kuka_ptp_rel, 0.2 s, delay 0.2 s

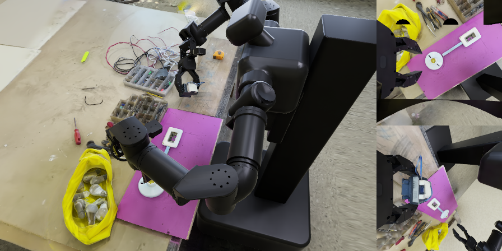R joints -80 -67 113 -94 -17 -44 48, 315 -139 106, -24 70 -67, 68 62 40, 87. L joints 61 87 60 -116 -4 -8 -87, 330 403 169, 0 0 -100, -83 55 0, 62. Camera 30 816 995, 19 -63 -75, -96 -29 0

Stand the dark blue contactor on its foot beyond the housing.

R: PTP_REL {A1 4.30, A2 0.89, A3 -1.84, A4 -0.37, A5 -4.86, A6 2.49, A7 -2.03}
R: GRIP(45.4)
L: GRIP(62.2)
